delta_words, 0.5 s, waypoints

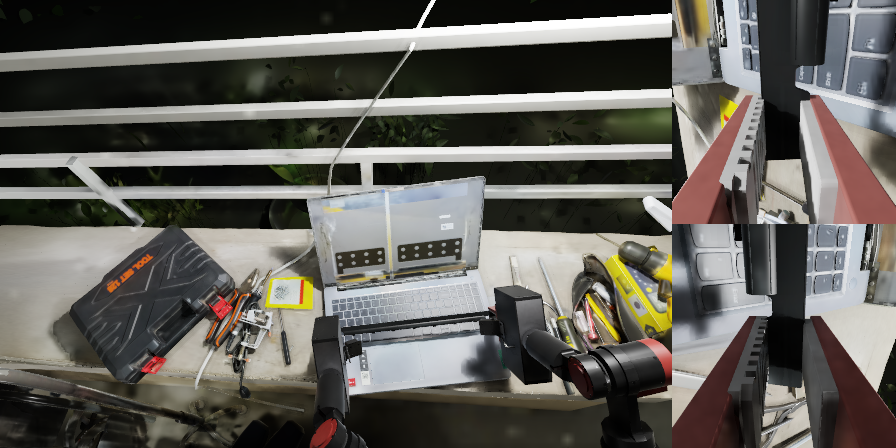R 236 763 236, -5 84 54, -7 -54 84, 12. L -90 768 209, -7 75 66, 7 67 -74, 12. Camera 844, -9 85 52, 99 11 0

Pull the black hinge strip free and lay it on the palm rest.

R right 3 down 9 near 29 tipnear 2 close 12 L right 3 down 8 near 28 tipnear 2 close 12
